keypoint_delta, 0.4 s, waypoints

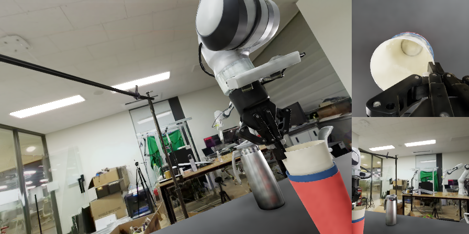R 214 65 377, 10 99 -4, -99 10 3, 2. Camera 272, 7 -21 97, 95 32 0

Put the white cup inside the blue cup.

R498522503500499503509499503
